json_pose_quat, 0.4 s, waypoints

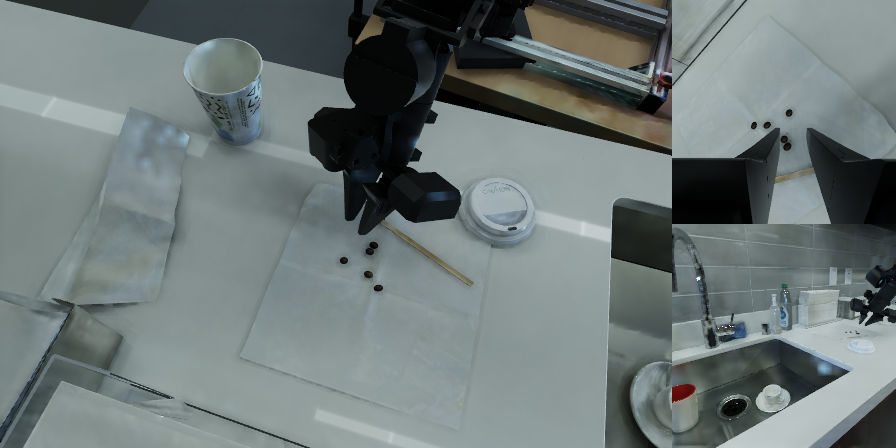R 473 -280 51, 48 -27 -83, -82 -48 -31, 23. Camera 720 -320 516, -46 3 -89, 3 100 2
{"arm": {"position": [0.473, -0.280, 0.051], "rotation": [0.013, -0.811, 0.508, -0.289], "gripper": 0.023}}

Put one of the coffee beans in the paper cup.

{"arm": {"position": [0.485, -0.287, 0.052], "rotation": [-0.059, -0.908, 0.300, -0.286]}}
